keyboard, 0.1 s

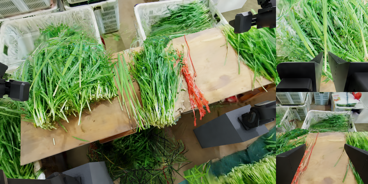R 406 380 488, -24 65 72, 95 0 31, 86. L -435 475 240, 12 88 47, 98 -4 -18, 10. Camera 656, 0 91 43, 100 0 0

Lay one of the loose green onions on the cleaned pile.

L> d1 f7 z5
